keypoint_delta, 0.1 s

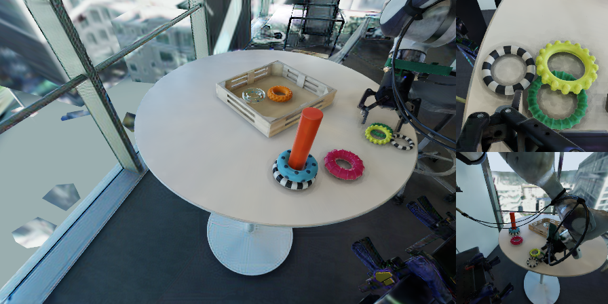R 452 445 508, -29 74 -61, -90 0 43, 88. Camera 453, -1 73 68, 100 2 0

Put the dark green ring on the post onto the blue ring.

R500501500496499502504499498
